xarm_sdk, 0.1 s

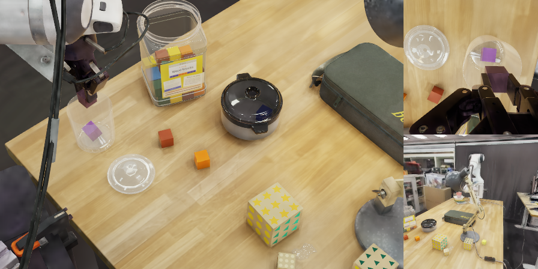R 339 323 144, 0 0 -100, -27 96 0, 25. Camera 127 -459 1000, 32 53 -78, 86 -51 0
arm.set_servo_cartesian([338.6, 322.8, 144.2, -179.9, -0.1, -164.6])
arm.set_gripper_position(242)

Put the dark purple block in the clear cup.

arm.set_servo_cartesian([338.4, 323.0, 108.0, -180.0, 0.0, -164.1])
arm.set_gripper_position(0)
